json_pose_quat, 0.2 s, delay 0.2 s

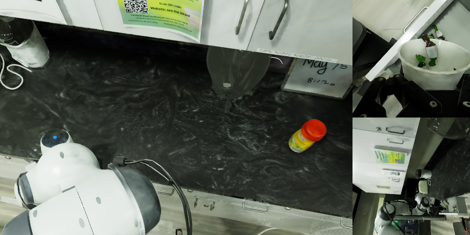R 353 294 19, -21 18 -96, 83 56 -8, 77. Camera 160 -94 1026, 44 0 -90, 1 -100 1
{"arm": {"position": [0.353, 0.294, 0.019], "rotation": [0.138, -0.471, -0.871, -0.029], "gripper": 0.077}}

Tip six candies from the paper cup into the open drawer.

{"arm": {"position": [0.349, 0.239, 0.060], "rotation": [0.212, -0.318, -0.924, -0.034], "gripper": 0.076}}
